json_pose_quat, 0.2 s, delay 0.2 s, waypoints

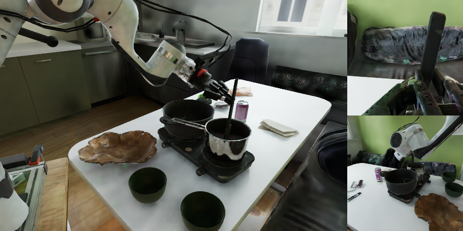R 753 69 267, 48 -79 -39, -86 -51 -2, 21. Camera 296 -521 567, 33 83 -45, 93 -37 0
{"arm": {"position": [0.753, 0.069, 0.267], "rotation": [0.267, 0.721, -0.417, 0.484], "gripper": 0.021}}

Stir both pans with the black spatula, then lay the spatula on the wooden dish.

{"arm": {"position": [0.698, 0.031, 0.263], "rotation": [0.280, 0.716, -0.425, 0.478], "gripper": 0.000}}
